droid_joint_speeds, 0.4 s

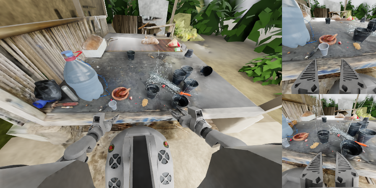R joints -118 -3 22 -156 10 -33 20, 324 -272 172, 81 15 -57, 18 -98 0, 60. L joints 110 4 -4 -148 -1 36 -7, 339 215 101, 78 -11 -62, -13 -99 0, 102. Base. Head -5 50. Camera 46 19 699, 64 -7 -76, -7 -100 3

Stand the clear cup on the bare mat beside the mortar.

[0.00, 0.00, 0.00, 0.00, 0.00, 0.00, 0.00, 0.50, 0.00, 0.00, 0.00, 0.00, 0.00, 0.00, 0.00, 0.16, 0.046, 0.018, 0.003, 0.00, 0.00]
